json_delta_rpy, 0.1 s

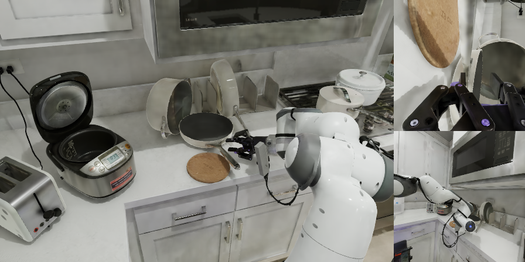R 688 -153 78, 63 71 -30, 22 21 95, 40. Camera -153 253 810, 78 -24 -58, -30 -95 0

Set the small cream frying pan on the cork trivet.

{"arm": {"position": {"x": 0.1, "y": 0.2, "z": -0.8}, "rotation": {"roll": 0.3, "pitch": 0.1, "yaw": -0.2}, "grip": 0.45}}
